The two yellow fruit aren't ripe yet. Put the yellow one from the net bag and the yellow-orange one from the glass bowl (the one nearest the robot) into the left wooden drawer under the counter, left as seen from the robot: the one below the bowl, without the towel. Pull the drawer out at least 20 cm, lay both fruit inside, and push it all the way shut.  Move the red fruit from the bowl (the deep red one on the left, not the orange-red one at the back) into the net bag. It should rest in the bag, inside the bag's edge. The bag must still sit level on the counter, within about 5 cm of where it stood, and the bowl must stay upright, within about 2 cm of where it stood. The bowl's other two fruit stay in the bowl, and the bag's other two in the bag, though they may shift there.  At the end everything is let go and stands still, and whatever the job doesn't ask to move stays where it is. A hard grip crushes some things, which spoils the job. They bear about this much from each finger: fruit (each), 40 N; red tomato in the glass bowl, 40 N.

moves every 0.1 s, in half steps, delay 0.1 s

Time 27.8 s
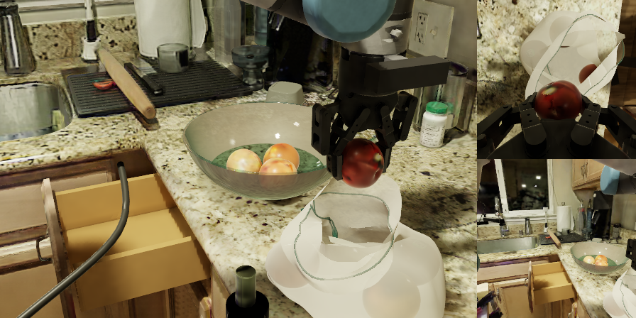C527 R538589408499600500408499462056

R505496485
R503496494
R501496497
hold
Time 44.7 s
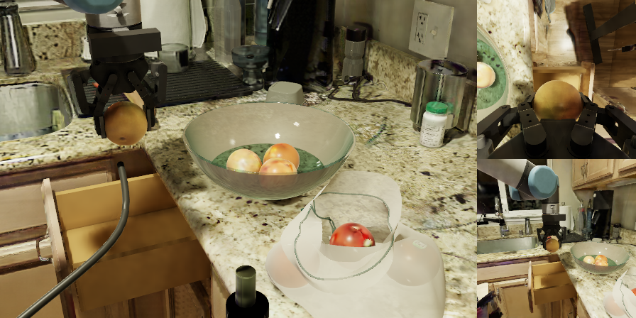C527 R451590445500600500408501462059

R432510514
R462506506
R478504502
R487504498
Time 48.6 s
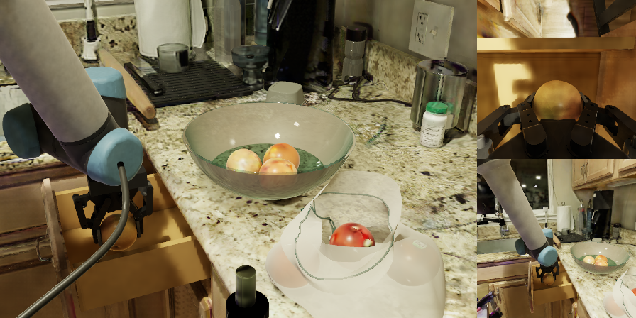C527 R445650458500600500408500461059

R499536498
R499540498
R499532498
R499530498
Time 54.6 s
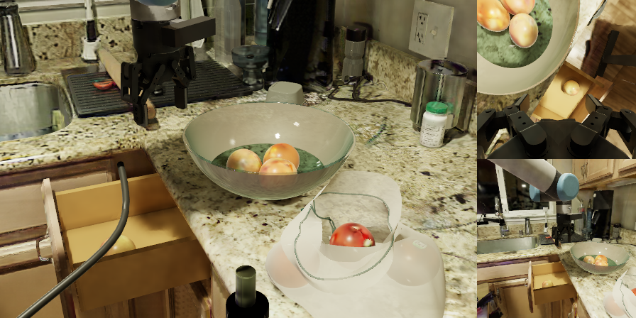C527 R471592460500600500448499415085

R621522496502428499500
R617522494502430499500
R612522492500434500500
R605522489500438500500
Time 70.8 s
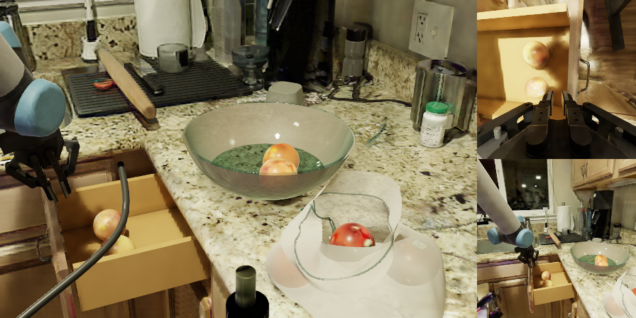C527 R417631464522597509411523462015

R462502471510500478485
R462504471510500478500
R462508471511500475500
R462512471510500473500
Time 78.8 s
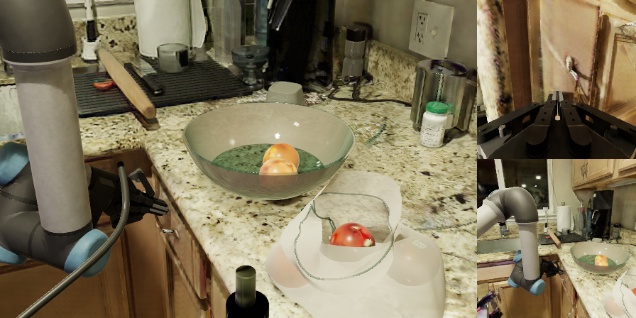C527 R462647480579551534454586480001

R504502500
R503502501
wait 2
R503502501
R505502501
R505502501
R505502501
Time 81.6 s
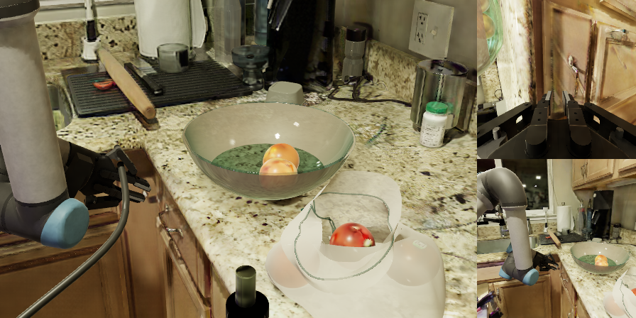C527 R453634476575557532447582478024

R435404469484500532540
R454436476490500522540
R469464483494500513534
R481484488495500508528
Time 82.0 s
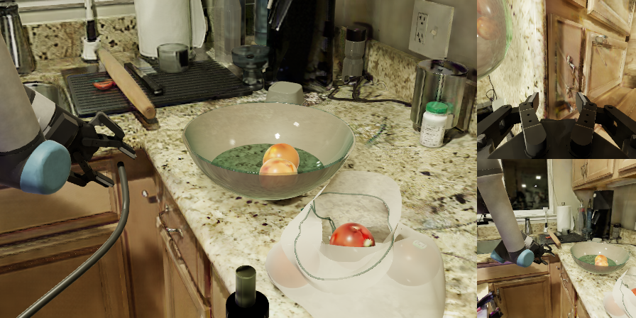C527 R446621473567569529437573473062

R488494491498500504516
R489498493498500504505
R492500495
R494502497
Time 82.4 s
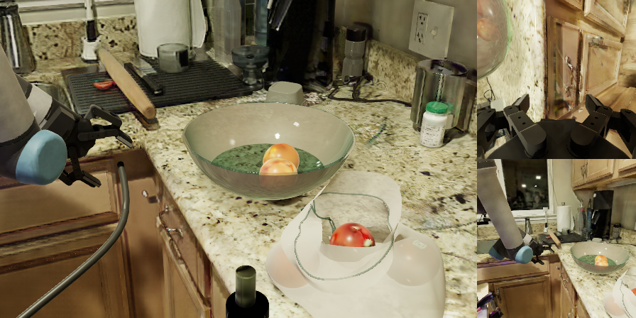C527 R444620472565571528435571472085

hold
hold
hold
hold
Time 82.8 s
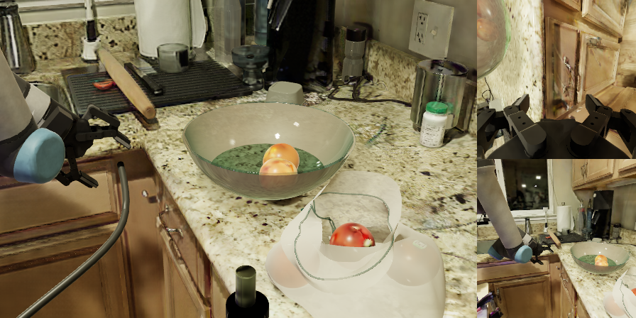C527 R443620471564571527434570472085

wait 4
R503498501
R503498501
R503496501
hold
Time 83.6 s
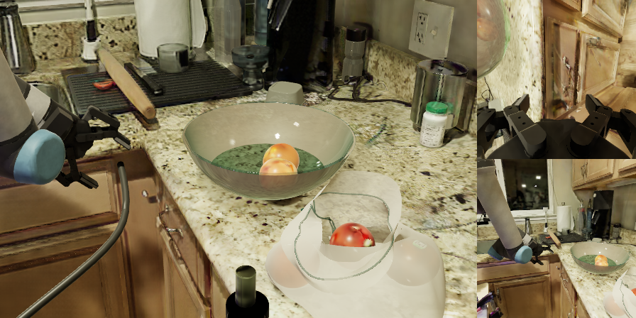C527 R443620472565571528435570472085

hold
hold
hold
hold
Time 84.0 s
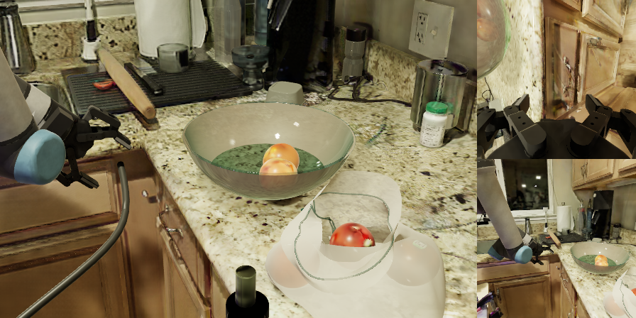C527 R444620472565571528435570472085

done
